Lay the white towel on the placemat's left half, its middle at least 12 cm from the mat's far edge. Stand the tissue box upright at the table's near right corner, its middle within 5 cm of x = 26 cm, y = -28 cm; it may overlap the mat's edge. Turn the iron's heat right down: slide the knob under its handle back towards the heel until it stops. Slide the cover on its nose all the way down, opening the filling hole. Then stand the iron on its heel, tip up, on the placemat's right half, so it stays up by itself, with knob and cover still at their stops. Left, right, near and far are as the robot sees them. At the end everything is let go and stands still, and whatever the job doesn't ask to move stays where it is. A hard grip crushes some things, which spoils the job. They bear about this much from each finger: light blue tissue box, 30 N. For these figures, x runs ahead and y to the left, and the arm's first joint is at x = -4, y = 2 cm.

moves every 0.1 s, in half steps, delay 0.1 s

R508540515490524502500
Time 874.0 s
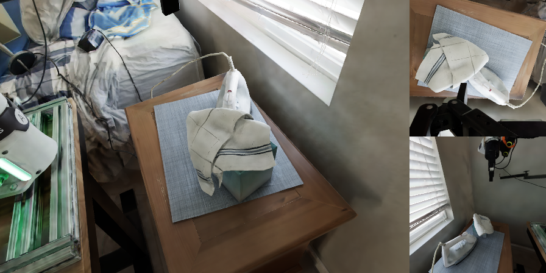C547 R483530337488597523446474580087e375437317

R517578529479550502500
R521614542469568504500
R523632546462576506500
R524638541461580507500
R527638539459582506500
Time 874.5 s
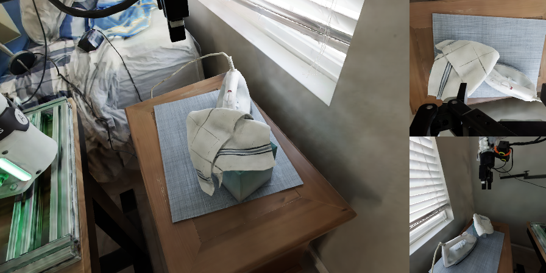C547 R486545345492599514477485596087e381436322

R528636534461584504500
R531634534461584504500
R533634535461584504500
R535634538462584506500
R541632541462582506500
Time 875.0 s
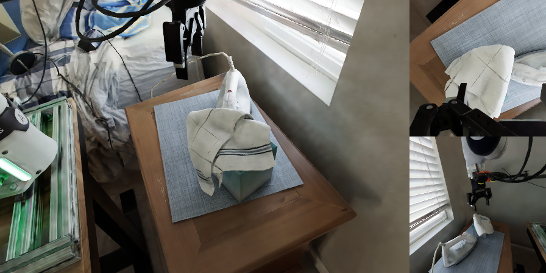C547 R488570354490599494530509595087e401436334

R546634542462582506500
R541596530472558504500
R535560518482534502500
R527526506490516499500
R520502499494508497500
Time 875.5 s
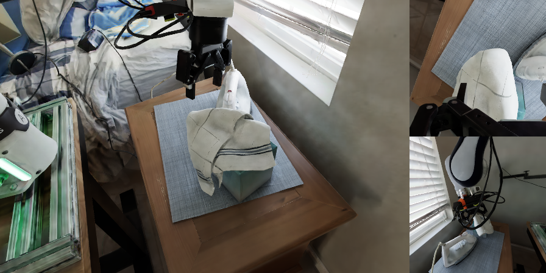C547 R492589360482597483563525574087e423443344

R513492498496504499500
R508492497
R504494496
R498496496
R496498496
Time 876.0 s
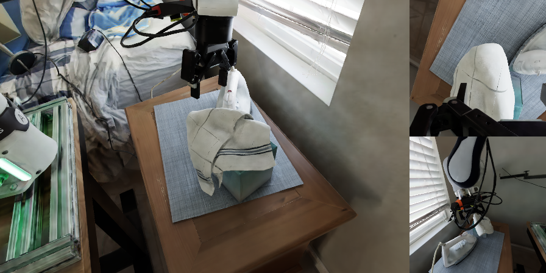C547 R495589360483597482565525571087e424444344

R497498497
hold
hold
hold
hold
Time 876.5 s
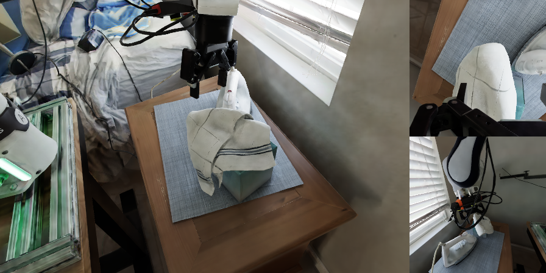C547 R494589360482596481565526571087e425444345

R494530495
R487558488
R484574485
R484588485
R485590484
R488586483
R489580482
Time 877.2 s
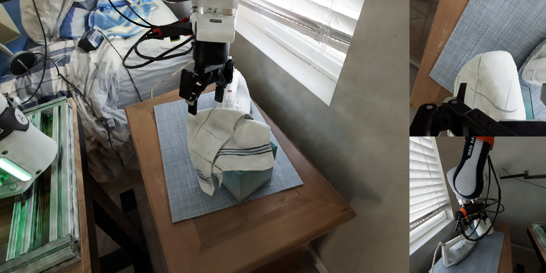C547 R491601358480596480564528571087e431448346

R494556486501500496460
R498534490501500496460
R501516496503500494460
R504506498503500494460
R504504498503500494460
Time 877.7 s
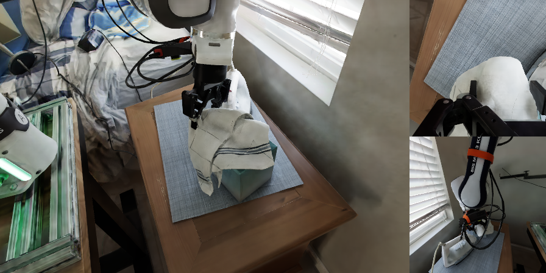C547 R490609356480596480564528571060e436451348

R501504496501500496460
R500504494501500496460
R498504496500500497461
R499502499501500499461
R497500500500500500461
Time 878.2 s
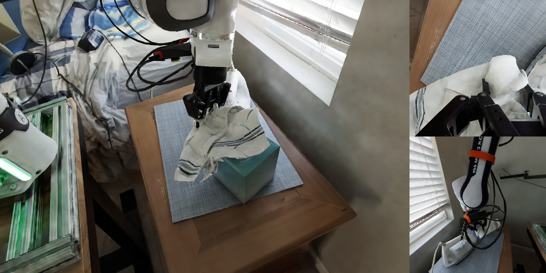C547 R491609356483597481565526572038e436451348

hold
hold
hold
hold
R491464498
R484428496
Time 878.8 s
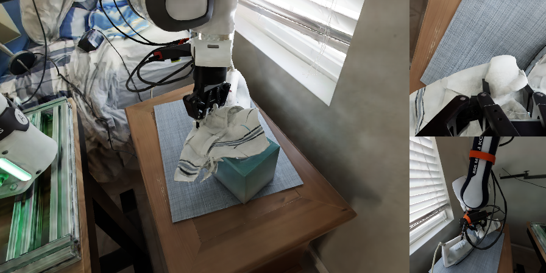C547 R490609356483597481565526572038e435451348

R476394497
R469370501
R449366523
R429372541
R427402550
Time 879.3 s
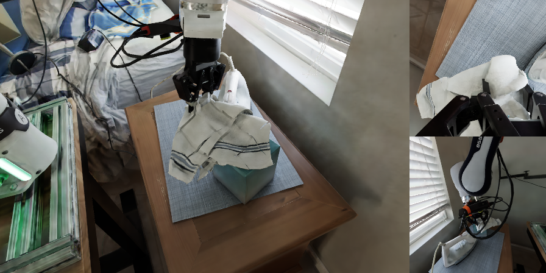C547 R487594356483596480565526571038e423443344

R433432549
R445456542
R457470534
R467476527
R474478525
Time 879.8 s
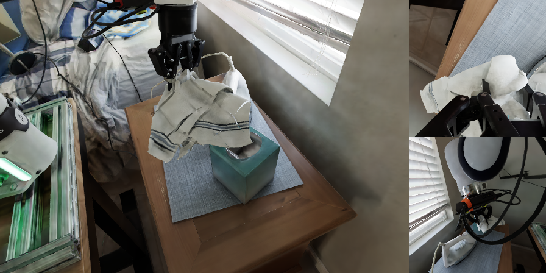C547 R478584363484597480564526572038e410438341

R477478525
R478476524
R478476526
R480476525
R482480522
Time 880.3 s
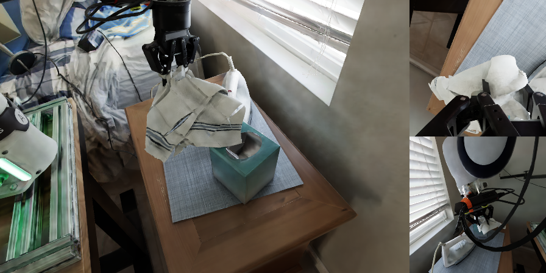C547 R475583365484597480564526572038e408437341

R487482518
R488484513
R491484513
R492484512
R493486510
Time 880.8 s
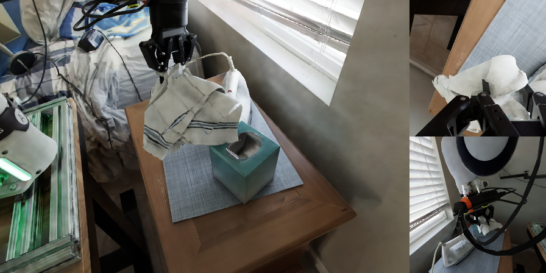C547 R473582366483597480565526572038e407437340

R499490507
R501494501
R504498498
R506502497
R504502498
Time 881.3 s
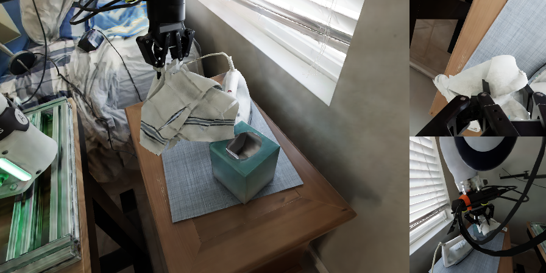C547 R473580368483597481565526571038e405436340

R503502500
R503502500
R504502501
R503502500
hold
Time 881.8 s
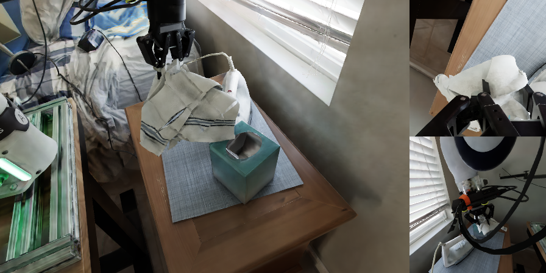C547 R473580367483597481565526571038e405436340

R501504501
R501504501
R501504501
hold
hold
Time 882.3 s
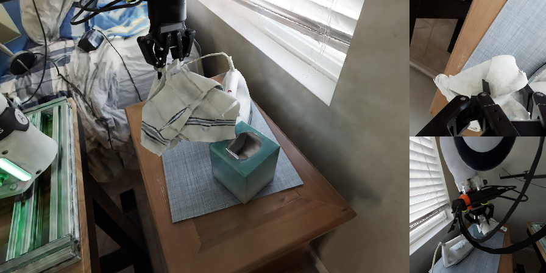C547 R473580367483597481565526572038e405437340

hold
hold
hold
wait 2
R502524518509506502490
R504548537517514502490
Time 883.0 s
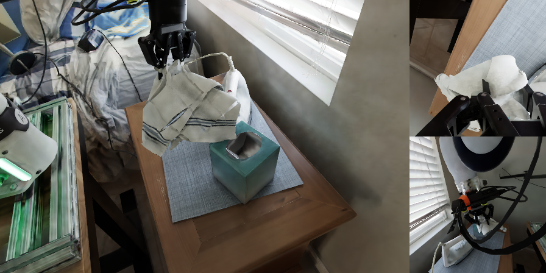C547 R473581368482597481565526571038e407437340

R508566548523516502490
R511582553524518503490
R512588555526520505490
R515586555526520505490
R516586553526520502490
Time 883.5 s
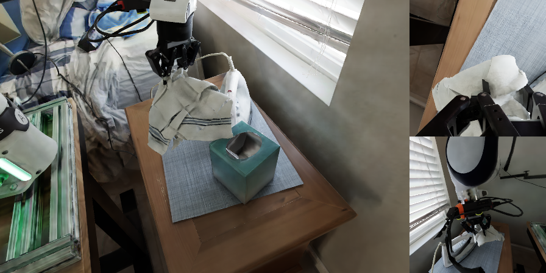C547 R473591377477597499572518567038e415440345

R519586553526520502490
R518584549524520503490
R515584552524520503490
R513584553526520502490
R512584555524520500490
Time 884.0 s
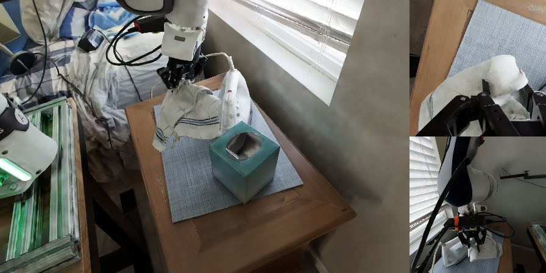C547 R473605389475595520580509559038e429448350

R504580558523520502490
R497578560523520502490
R491576563521520503490
R487568561517518502490
R484560556511514500490
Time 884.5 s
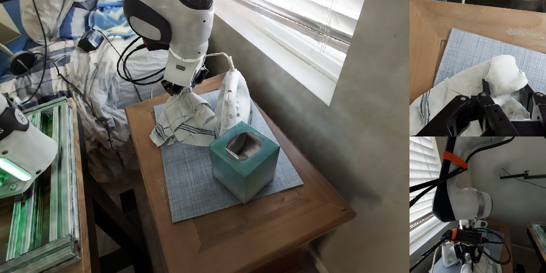C547 R471618402475589539587503550038e443458351

R483550547507510498490
R487540532503508497490
R490530523
R492524514
R493522510
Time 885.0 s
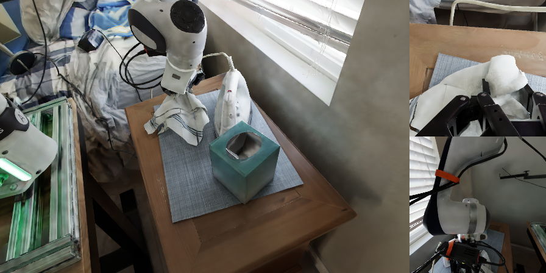C547 R468624413476585546589500545038e450466351

R492522506
R490522502494500497490
R489524500494500497490
R489526500494500497490
R487526502491500498490
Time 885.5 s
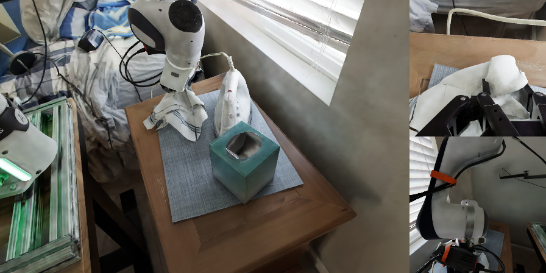C547 R467624417477585548590500545038e451467351

R489526498491500498490
R491526492491500498540
R491524489491502498540
R492524485491502498540
R492524482491502498533
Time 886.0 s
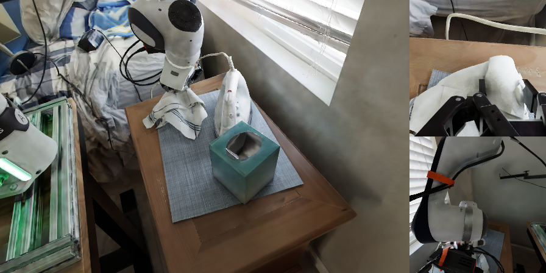C547 R466625419477584548589499545050e452468352

R493522478491500498524
R495518482491500498516
R495512485494500497507
R497506489
R498502490
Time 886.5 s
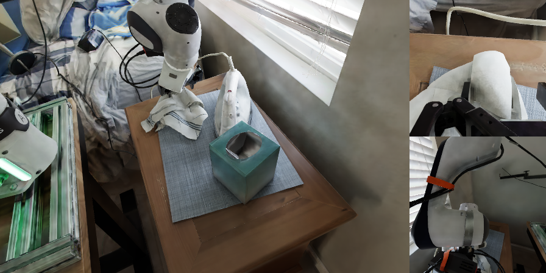C547 R466627418478586546590500544080e453470353

R500500492
R498500493
R500500494
hold
hold
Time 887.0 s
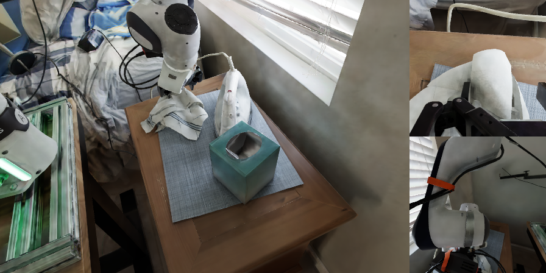C547 R465628417478587545590500544080e453470353

hold
hold
hold
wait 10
R504450493
R509402484
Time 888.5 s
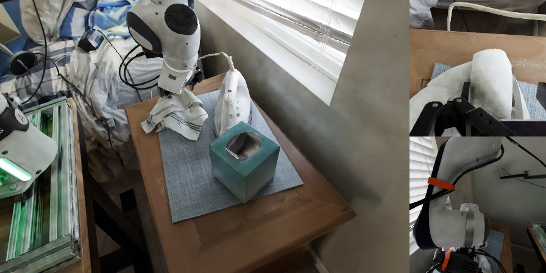C547 R465628416478587545590500544080e451469353

R518374460500480500500
R524358438500460497500
R525368414498438496500
R523384399497426497500
R524406391496420496500
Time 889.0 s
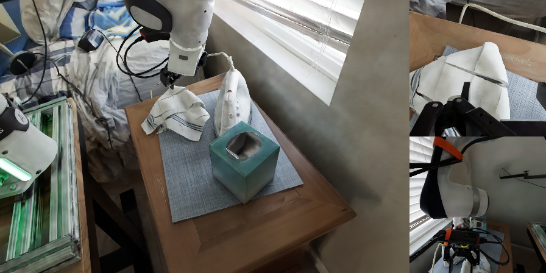C547 R472609408471587541577495563080e440455350

R527420391496416496500
R534438401497412494500
R543450409498410493500
R550464416498410493500
R556474421500408494500
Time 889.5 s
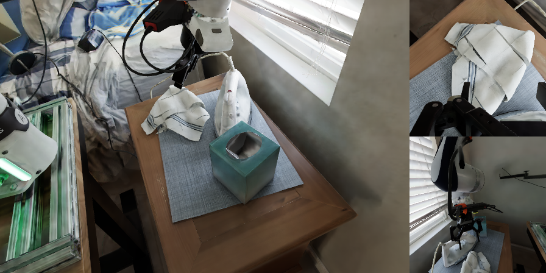C547 R477596389459589521533493594080e432448345

R561484425498408496500
R566492428497408494500
R571504432497408494496
R574512435497408494500
R574518438497408494495
